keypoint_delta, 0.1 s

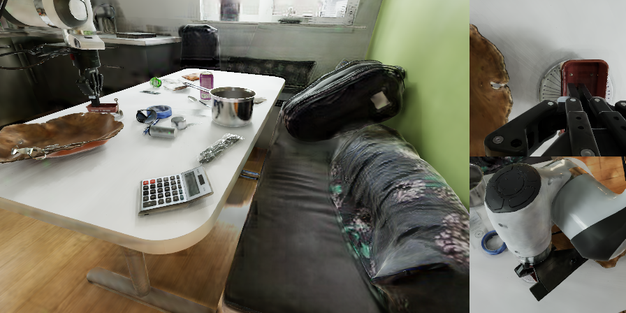R -469 252 773, -3 100 -3, -6 3 100, 7. Camera 319, 2 50 86, 100 -4 0

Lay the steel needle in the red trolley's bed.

R501507508509501493506500519
